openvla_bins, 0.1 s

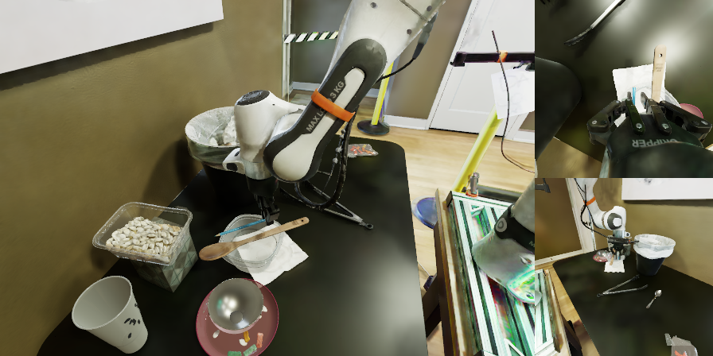R 1 110 722, 9 77 63, 38 55 -74, 26. Camera 630, -3 -79 -61

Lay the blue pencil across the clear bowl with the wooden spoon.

127 118 121 128 128 128 192
